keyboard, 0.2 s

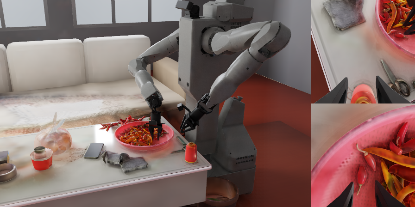R 0 833 1688, -1 92 -39, -98 6 17, 28. L 139 703 1533, -63 77 6, 9 -1 100, 37. Camera 886, 0 34 94, 100 0 0

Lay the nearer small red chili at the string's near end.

R> d1 f8 s3 q1 l1 x1
